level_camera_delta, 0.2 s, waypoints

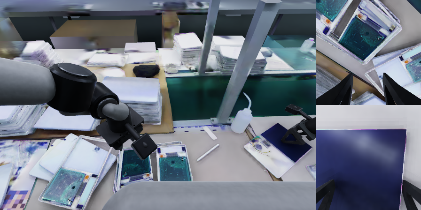R 568 571 372, -25 95 17, 86 13 50, 89. L -90 393 234, -1 100 1, -71 0 -71, 40. Base. Camera 600, 0 71 70, 100 0 0

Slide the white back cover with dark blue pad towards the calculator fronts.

R489500494500501501501 L500500500500500500501 B500500500
